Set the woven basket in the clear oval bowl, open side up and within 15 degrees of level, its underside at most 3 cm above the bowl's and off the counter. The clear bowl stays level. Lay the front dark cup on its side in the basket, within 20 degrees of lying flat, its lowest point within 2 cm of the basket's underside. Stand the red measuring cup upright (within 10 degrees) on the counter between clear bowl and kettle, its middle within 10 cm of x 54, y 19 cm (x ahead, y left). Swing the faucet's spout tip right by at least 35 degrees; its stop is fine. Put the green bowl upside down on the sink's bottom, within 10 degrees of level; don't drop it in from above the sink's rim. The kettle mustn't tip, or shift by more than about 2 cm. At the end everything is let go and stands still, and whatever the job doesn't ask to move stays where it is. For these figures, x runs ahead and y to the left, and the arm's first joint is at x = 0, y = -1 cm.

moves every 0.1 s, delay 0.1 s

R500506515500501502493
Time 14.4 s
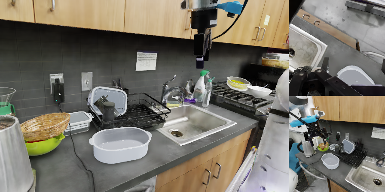C517 R549519400520597511457518412088e627451316

R501511531501502503493
R502520554501503506483
R505526572500503507490
R506531582499502508479
R506533587498502509489
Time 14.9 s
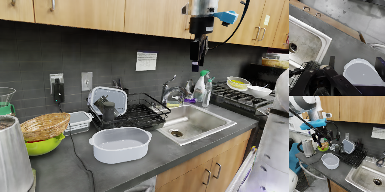C517 R548524414512599512453516413070e624448320

R505533589498502509479
R505532591498502508489
R504533591499503507479
R503536590499504507488
R501539589500506506483
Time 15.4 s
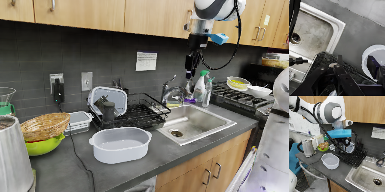C517 R550537444498599510448508415041e611440337

R500542589501507505493
R499544589503509503487
R499546589505511502493
R499549589507513500486
R500551588508515499493
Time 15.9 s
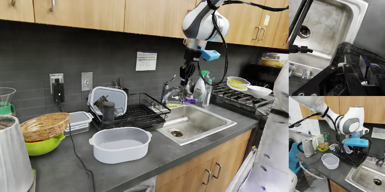C517 R552552473490598514437505423022e591438361

R501551587510516498487
R502551586510516498494
R504547579510514498488
R504543572509513498493
R502535560507510499492
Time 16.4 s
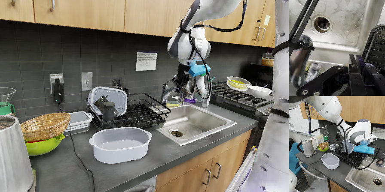C517 R552570500495596527422513438005e569447382

R500528551506508500500
R499516537504506501500
R498507525503504501500
R498501516502503502500
R497498511502502502500
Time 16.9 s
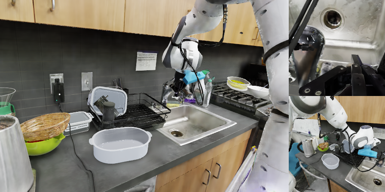C517 R553579513499595533419518445000e562457393

R498498508501502502500
R498499507
R499500506
R500501504
R500501502
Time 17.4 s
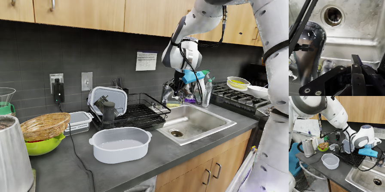C517 R552578515498594534417517446000e562458394

hold
hold
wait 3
R509507501
R518514503
R523514505
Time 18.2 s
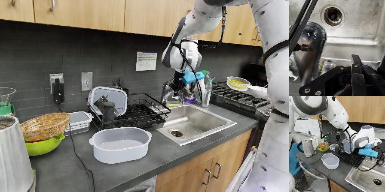C517 R553579515498594533417517447000e562458395

R525512506501498499500
R523507507502497499500
R519502507502496499500
R519500507502496499500
R520499508503495498500
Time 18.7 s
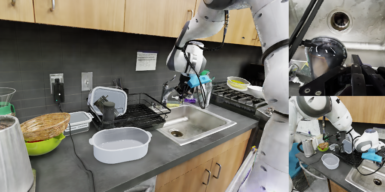C517 R562583517498594534417517448000e565460398

R523499511504494498500
R529499514505494497500
R534499517505494496500
R538499520505494495500
R540499524506493494500
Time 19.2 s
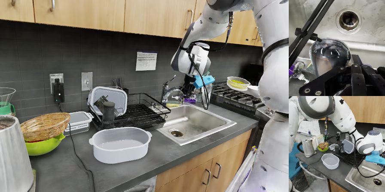C517 R570583521498593538419521445000e569461401

R541499527507492494500
R541499531507492494500
R540499534507492493500
R539499538507492493500
R537499540507492492500
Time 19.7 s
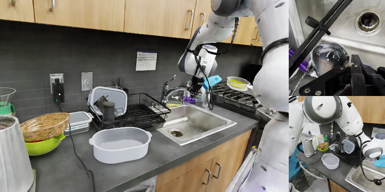C517 R583582530500590544425529441000e575464406

R534499543507492492500
R532499546507492491500
R528499544507493491500
R524499541506493492500
R517499530505495493500
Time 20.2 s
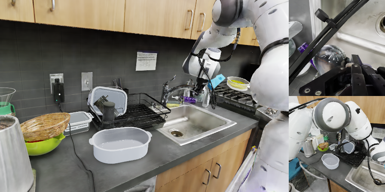C517 R593583542502587549430537438000e580471412

R511498520504496495500
R506498513503496496500
R503497508502496496500
R502497507501497496500
R502497506501497497500
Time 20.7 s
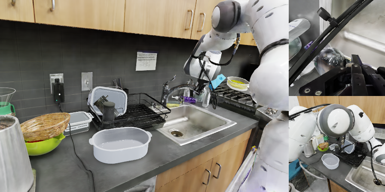C517 R597583548504585552433541438000e581475415

R501497505501497497500
R501497504501498498500
R500498503
R500498501
hold
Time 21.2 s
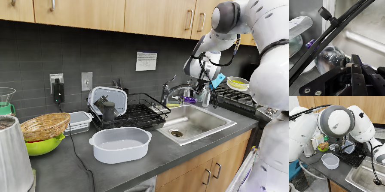C517 R597583549505585553436543437000e581475415

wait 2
R500487487494502502500
R499474475489504503500
R492458454482507505500
R483445435477510507500
R464447417476512509500
R450456404478513509500
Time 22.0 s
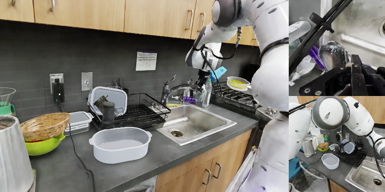C517 R596572543505591542432534435000e579468410

R437472397481513508500
R430483394483514508500
R425492395483514508514
R424495396484514507500
R424496399484514507500
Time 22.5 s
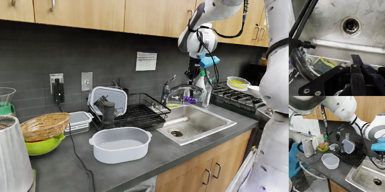C517 R571560517502597525422517440007e574452391

R425497401484514507493
R424499404485514507492
R424501407486514507494
R422503409487514506505
R422505411487514506500
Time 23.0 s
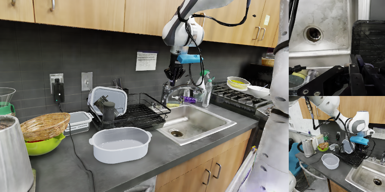C517 R538558490497599512413503451007e572445378

R423507412489513506509
R424508414490513506506
R424508414492514506511
R424507416494514506506
R425506418496515506511
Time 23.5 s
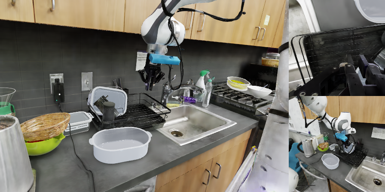C517 R505560465491599506407494464020e569443371

R428505418497515506505
R430505421497515506510
R433505425498514506506
R433507432498514506509
R433511438498514506500
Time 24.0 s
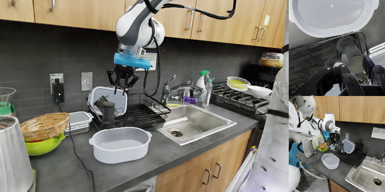C517 R472560439482598508404484478033e564443366

R433516447498513506505
R431519456498512507500
R437520465498511506500
R443520471497510505500
R455519477497509504500
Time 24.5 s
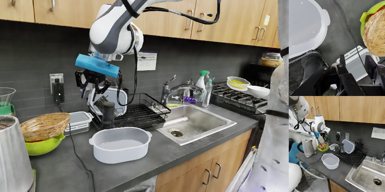C517 R445563421472595511404473490039e554446363

R463516481497508503500
R478513487497506501500
R490510490497505500500
R499507493498504499500
R503506493498503499500
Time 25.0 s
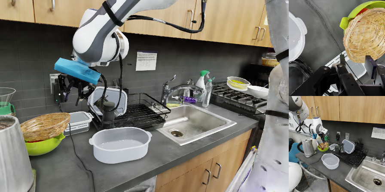C517 R432566418468594512405468495039e546451364

R505505492498503498500
R506506491497503498500
R506506492498502498500
R507505494
R507503496
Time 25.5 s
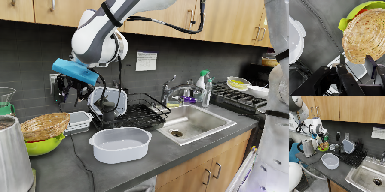C517 R432567417468594512405468497039e545452364

R506501498
R505500499
R504498499
R502498498
R502497498
